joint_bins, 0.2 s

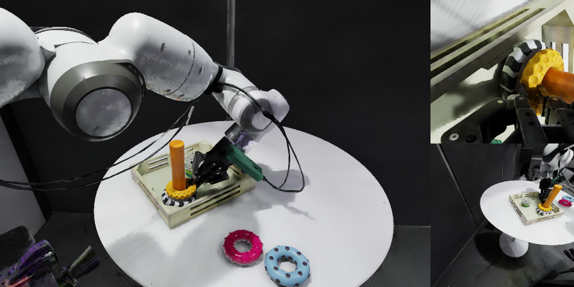R joints -12 68 13 -56 8 82 -64, 589 36 53, -61 37 -70, -62 33 72, 16. Camera 183 -475 548, 61 63 -49, 72 -70 -1

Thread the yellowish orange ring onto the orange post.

128 128 128 128 128 128 128 0
